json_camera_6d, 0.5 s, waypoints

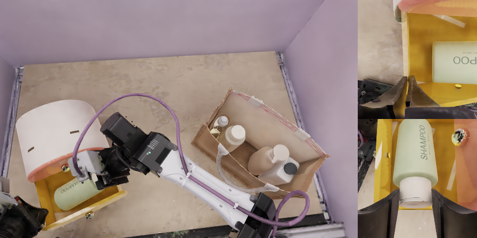R -213 158 629, -78 52 34, -45 -85 28, 47. L -369 250 611, -12 -25 96, 89 -46 -1, 5. Camera 852, 5 -35 -93
{"right": {"position": [-0.213, 0.158, 0.629], "rotation": [-0.431, -0.067, -0.900, -0.445, -0.852, 0.277], "gripper": 0.047}, "left": {"position": [-0.369, 0.250, 0.611], "rotation": [-0.443, -0.854, -0.272, 0.889, -0.458, -0.008], "gripper": 0.005}}

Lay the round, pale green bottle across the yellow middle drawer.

{"right": {"position": [-0.244, 0.168, 0.606], "rotation": [-0.234, -0.110, -0.966, -0.470, -0.857, 0.212], "gripper": 0.002}, "left": {"position": [-0.363, 0.247, 0.611], "rotation": [-0.448, -0.851, -0.273, 0.890, -0.453, -0.048], "gripper": 0.000}}
